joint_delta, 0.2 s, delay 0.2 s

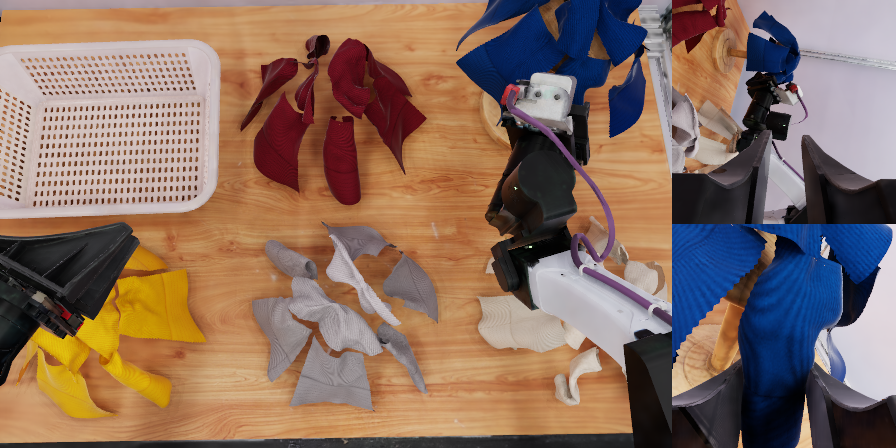R joints 16 108 51 58 42 -26, 492 -299 178, 89 -45 1, -41 -81 43, 42. L joints -2 46 52 -20 25 -84, 278 194 351, 86 -46 -22, 20 -10 98, 23. Camera 149 1 823, 28 0 -96, -2 -100 0

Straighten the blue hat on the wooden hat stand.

R500525472535497500458 L500500500500500500501
